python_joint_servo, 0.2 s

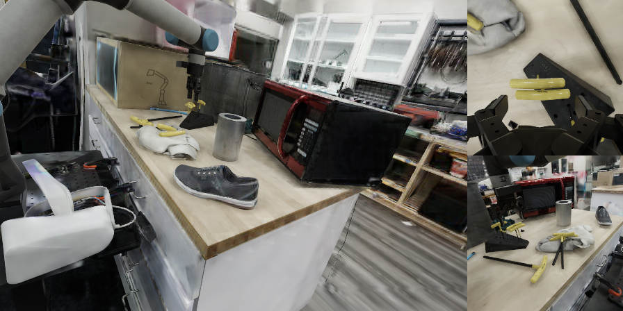R joints -165 -54 65 -99 -93 -155, 672 307 138, -1 -6 -100, 17 98 -6, 85. Camera 136 -660 325, 62 69 -37, 78 -60 19
arm.servo_j([-2.876, -0.938, 1.127, -1.731, -1.627, -2.703])
arm.gripper.move(0.085)

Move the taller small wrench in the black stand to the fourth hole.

arm.servo_j([-2.878, -0.936, 1.126, -1.733, -1.628, -2.704])
